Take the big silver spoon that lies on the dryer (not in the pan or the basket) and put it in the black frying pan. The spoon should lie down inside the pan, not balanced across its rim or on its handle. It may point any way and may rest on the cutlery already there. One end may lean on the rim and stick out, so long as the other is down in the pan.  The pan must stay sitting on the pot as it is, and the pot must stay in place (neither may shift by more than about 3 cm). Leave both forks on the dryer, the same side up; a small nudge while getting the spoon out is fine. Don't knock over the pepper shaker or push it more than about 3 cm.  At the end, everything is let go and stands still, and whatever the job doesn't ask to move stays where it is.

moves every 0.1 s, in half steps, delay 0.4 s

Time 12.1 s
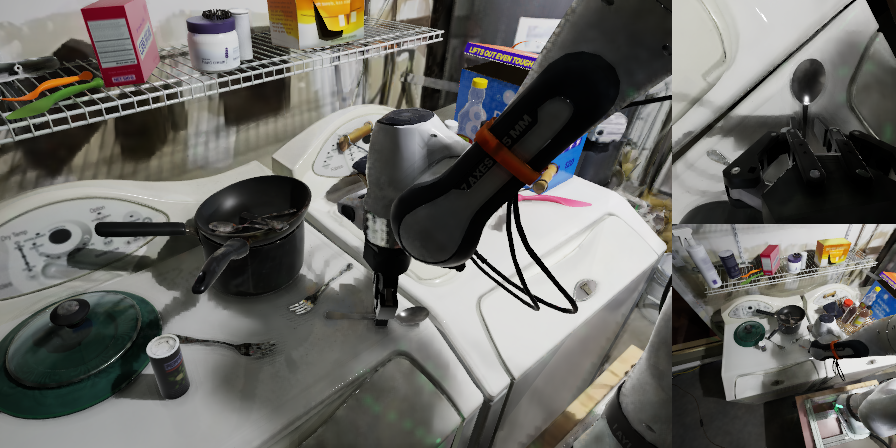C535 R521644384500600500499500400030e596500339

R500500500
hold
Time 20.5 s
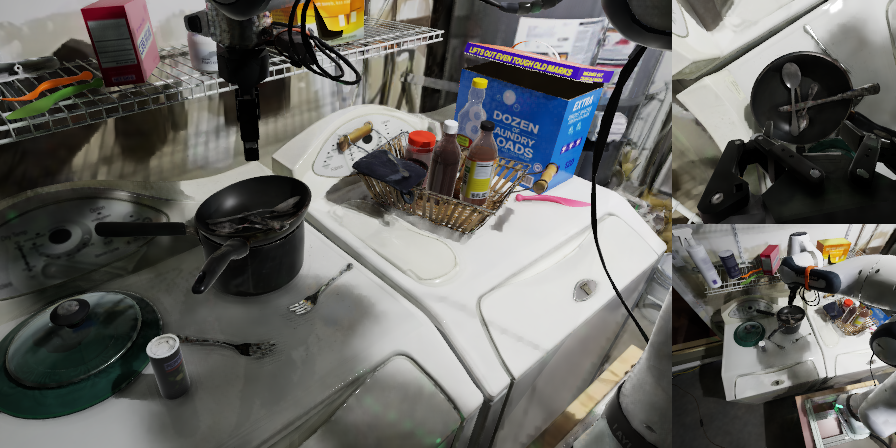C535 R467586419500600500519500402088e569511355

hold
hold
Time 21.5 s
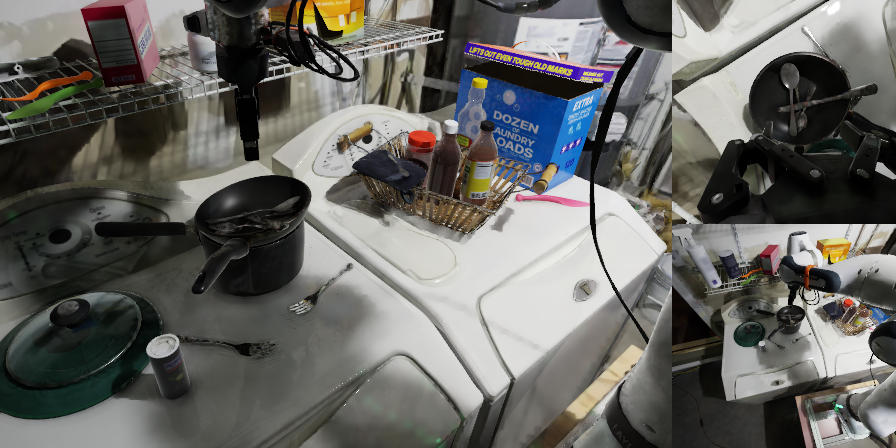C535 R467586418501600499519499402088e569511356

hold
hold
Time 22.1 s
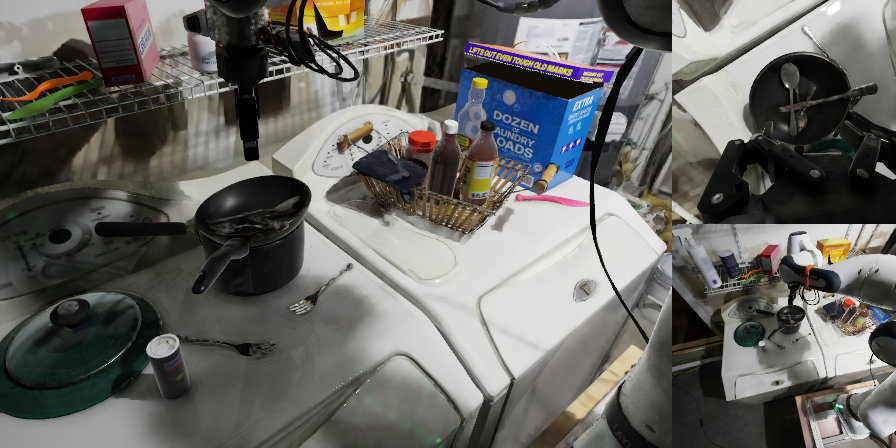C535 R467586418501600499519499402088e569511356

done
